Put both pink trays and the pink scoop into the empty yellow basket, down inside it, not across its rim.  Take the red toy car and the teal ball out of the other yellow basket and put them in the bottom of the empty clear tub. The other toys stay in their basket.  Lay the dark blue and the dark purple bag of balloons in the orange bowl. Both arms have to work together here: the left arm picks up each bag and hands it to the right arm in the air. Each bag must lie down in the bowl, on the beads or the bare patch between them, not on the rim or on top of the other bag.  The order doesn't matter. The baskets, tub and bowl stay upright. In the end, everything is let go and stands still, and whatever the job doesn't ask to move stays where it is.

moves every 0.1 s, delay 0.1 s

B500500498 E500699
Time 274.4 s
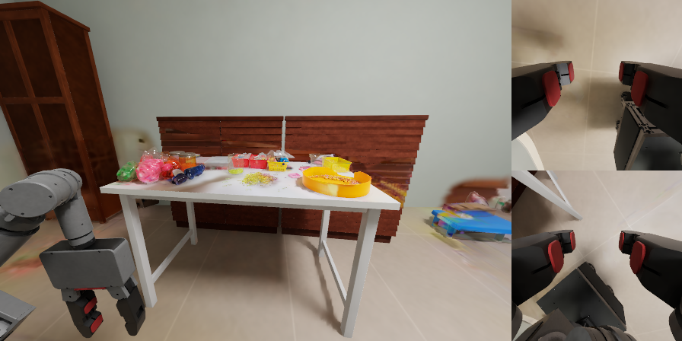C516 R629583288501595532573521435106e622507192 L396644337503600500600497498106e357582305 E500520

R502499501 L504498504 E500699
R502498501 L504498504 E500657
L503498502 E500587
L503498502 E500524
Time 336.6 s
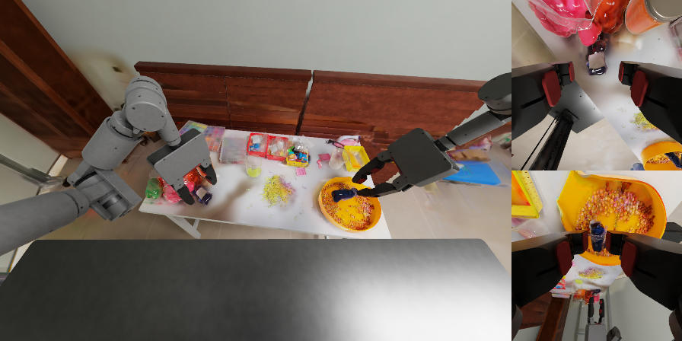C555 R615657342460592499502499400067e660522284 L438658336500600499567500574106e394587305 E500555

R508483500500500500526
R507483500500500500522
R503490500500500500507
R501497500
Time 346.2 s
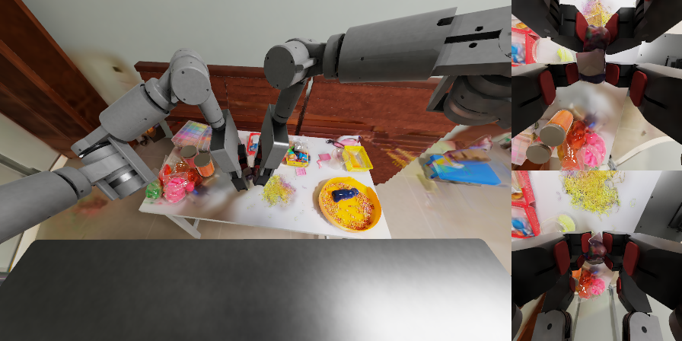C555 R500642345479598499502499400016e572514302 L488646344521598500502500400029e411567312 E500555

R500499500500500500495 L500500500500500500482
R500500500 L500500500500500500483
hold
hold
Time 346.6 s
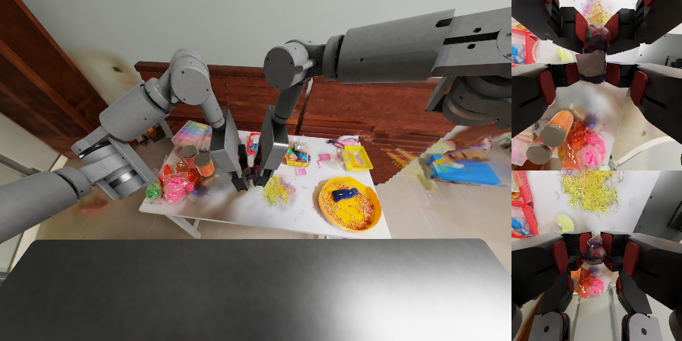C555 R500642344479598498502499400003e572514303 L488645344521598500501500400027e411567312 E500555

R500500500500500500509
hold
R499503500
R499506500
R499504500
hold
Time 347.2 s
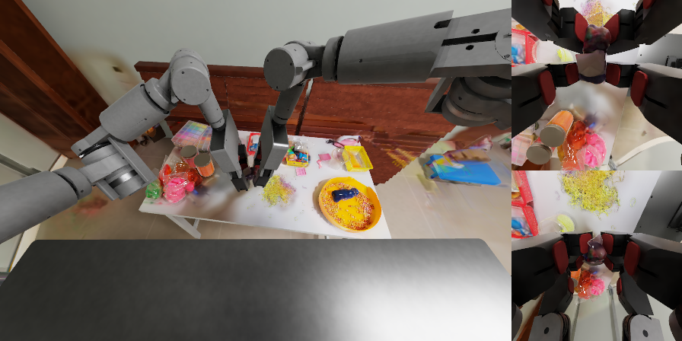C555 R500643344479598499502499400003e572514303 L488645344521598500501500400027e411567312 E500555

hold
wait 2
R500499500500500500520
R500498500500500500520
R501498500500500500526
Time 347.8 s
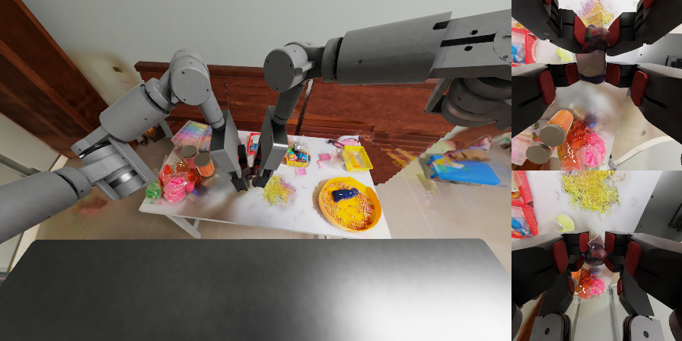C555 R500643344479598499502499400022e572514303 L487646344521598500502499400026e411567312 E500555

R501498500500500500535
R500498500500500500527
R500498500500500500540
R501494500500500500523
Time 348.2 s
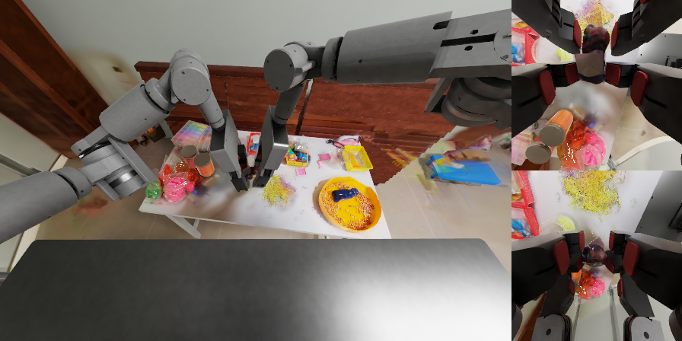C555 R500643345480598499502499400066e572514303 L488646344521598500502499400026e411567312 E500555

R502489500500500500528
R503486499500500500525
R503484500500500500521
R501490500500500500507
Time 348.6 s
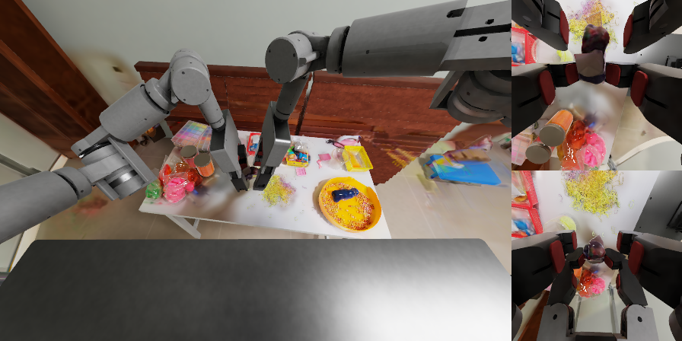C555 R501638345480598499502499400105e573512302 L488646344521598500502499400026e411567312 E500555

R500497500
hold
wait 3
R498495500
R496491500
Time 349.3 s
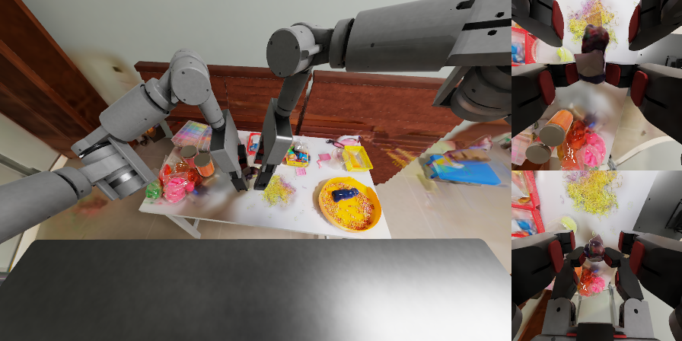C555 R502636345480598499501499400106e573511301 L488646344521598500502499400026e411567312 E500555

R495489500
R495489499
R497493500500500500495
R499498500500500500495
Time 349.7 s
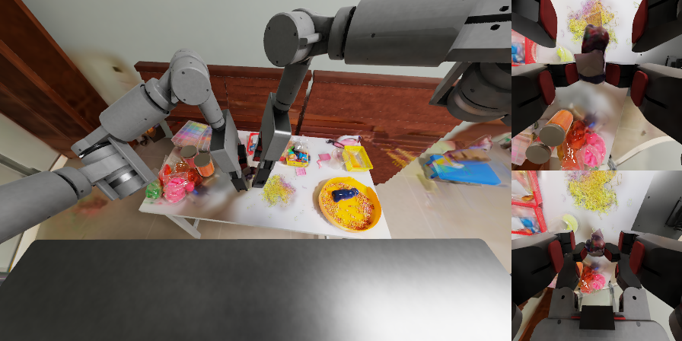C555 R500632345480598499501499400099e572511300 L488646344521598500502499400026e411567312 E500555

R500500500500500500495
R500500500500500500495
R500500500500500500495
R500500500500500500495
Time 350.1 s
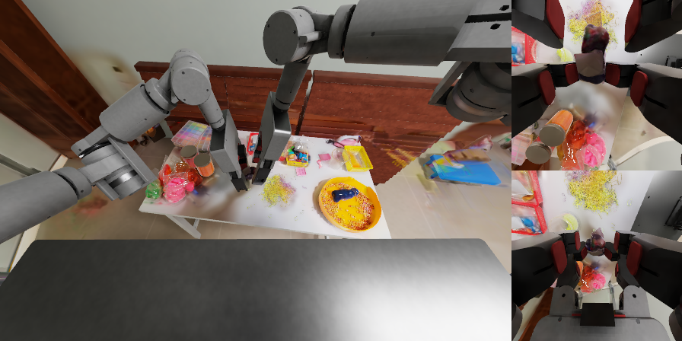C555 R500632345480598499501499400078e572511300 L488646344521598500502499400025e411567312 E500555

R500500500500500500495
R500500500500500500495
R499504500500500500495
R498508500500500500495
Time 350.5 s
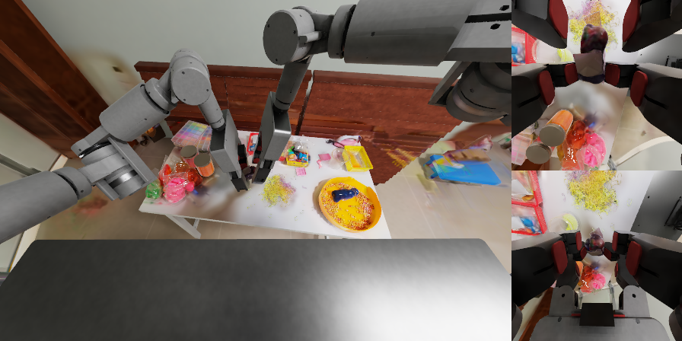C555 R500632345480598499501499400059e572511300 L488646344521598500502500400026e411567312 E500555

R498509500500500500495
R498509500500500500495
R498509500500500500495
R498509499500499500495
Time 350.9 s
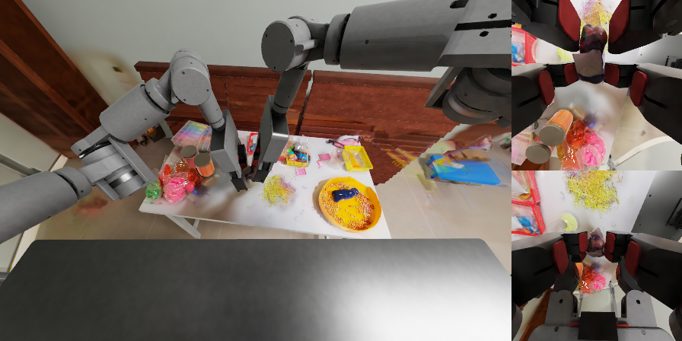C555 R499635345479598499501499400033e571512301 L487646344521598500502499400026e411567312 E500555

R499505500500500500495
R500502500500500500495
R500500500500500500495
R499500500500500500495
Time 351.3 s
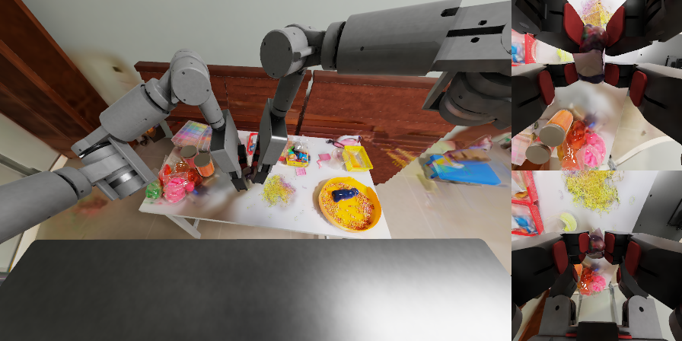C555 R499637345479598499501499400019e571513301 L488646344521598500502500400025e411567312 E500555

R500500500500500500495
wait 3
L500500500500500500514
L500499500500500500507
L500499500500500500529
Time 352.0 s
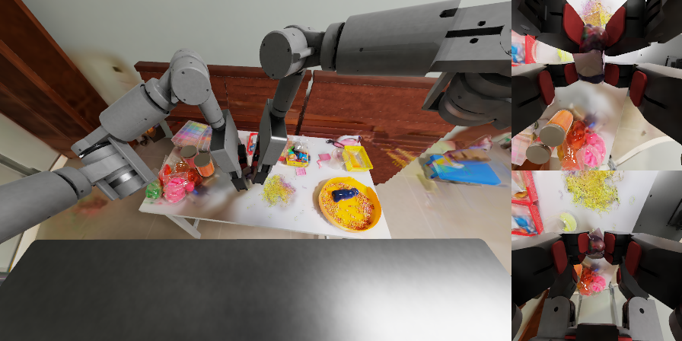C555 R498637345480598499501499400014e571513301 L488646344521598500502500400025e411567312 E500555

L500500500500500500529
L500500500500500500524e505504498
L499500500500500500525e505505498
R510499500 L499500500500500500531
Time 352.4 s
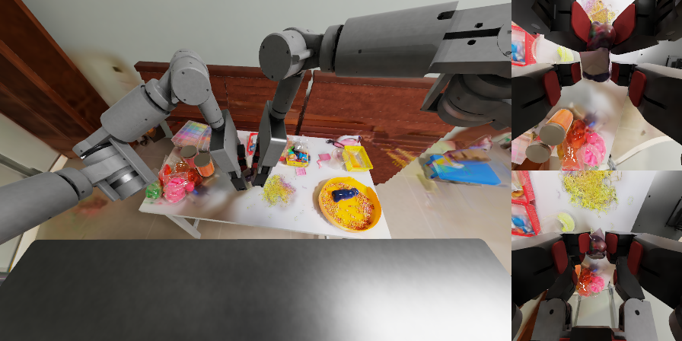C555 R498638344480598498502498400010e571513301 L486646344520598500502499400062e412568312 E500555

R522500500 L501500500500500500524
R531500501 L500499500500500500525
R536500499 L499498500500500500518
R541501496500500502497 L490490500500500500506
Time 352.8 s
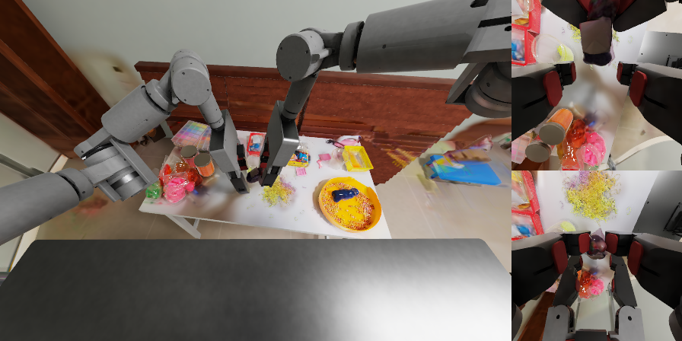C555 R508638344480598499502499400010e580509302 L486646344520598500502499400104e411568312 E500555

R545504492500500504497 L482481500
R550506488500501506497 L470478499499497501500
R552507484500501506497 L461478496499494502500
R553507484500501506497e557486484 L449484491498488504500
